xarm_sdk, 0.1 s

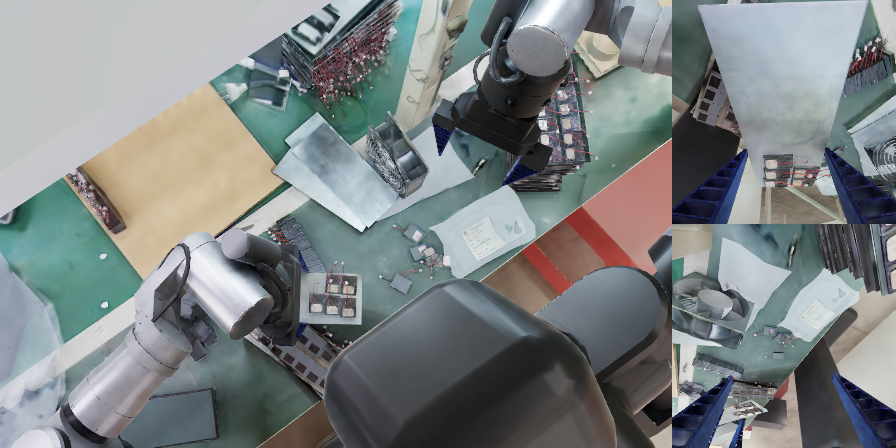R 259 -314 211, -12 23 -97, -89 -46 0, 102. L 256 7 128, -12 -23 -97, 80 -60 4, 79. Camera 148 22 1119, 17 -12 -98, -59 -81 0
right.set_servo_cartesian([259.1, -313.8, 211.5, 179.8, 14.9, -62.6])
right.set_gripper_position(841)
left.set_servo_cartesian([256.2, 6.8, 128.1, 177.5, 14.7, 52.5])
left.set_gripper_position(649)

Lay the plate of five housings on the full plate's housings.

right.set_servo_cartesian([265.0, -286.8, 211.2, 179.8, 14.9, -65.2])
right.set_gripper_position(849)
left.set_servo_cartesian([266.2, -0.5, 135.0, 177.6, 14.6, 57.9])
left.set_gripper_position(618)
